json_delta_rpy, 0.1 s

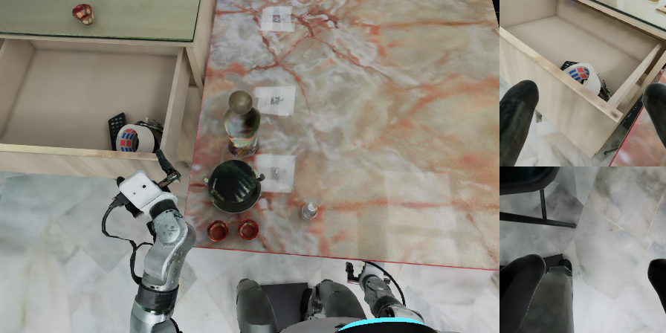R 168 -212 115, 44 -14 -89, -22 -97 5, 78. L 360 330 515, 85 48 -23, 52 -84 16, 77. Camera 102 111 1132, 37 0 -93, -5 -100 -2

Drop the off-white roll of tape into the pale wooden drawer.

{"left": {"grip": 1.00}}
